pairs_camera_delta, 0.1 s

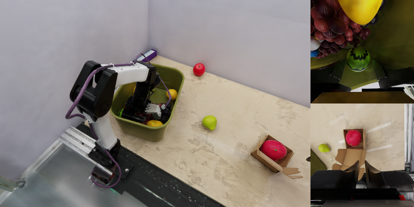R 528 189 555, 16 21 96, 65 72 -26, 21. L -129 55 777, -26 76 60, -15 58 -80, 85. Camera 741, 1 -63 -78

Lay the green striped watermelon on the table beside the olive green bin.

R: position x=+0 y=+0 z=+0 grip=-1 | L: position x=+0 y=+3 z=+8 rotation rx=+1.7 ry=+1.0 rz=-0.3 grip=+1
